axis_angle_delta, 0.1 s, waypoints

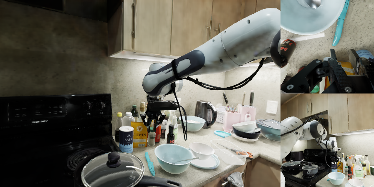R 769 91 170, 14 -3 -99, 17 99 0, 30. Camera 175 467 442, 89 -45 -11, -45 -89 3

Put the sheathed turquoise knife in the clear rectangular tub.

position: 1.1 0.7 0.1; rotation: 0.05 0.00 -1.00 3.2; gripper: 3.0
